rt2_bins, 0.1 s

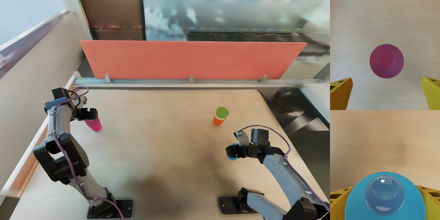R 249 -339 92, 46 7 -88, 15 -99 0, 74. L 423 496 177, 48 3 -88, 9 -100 1, 92. Camera -59 80 827, 63 -4 -78, -3 -100 3

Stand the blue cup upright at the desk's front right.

0 125 128 121 130 131 127 163 128 128 128 128 128 128 1
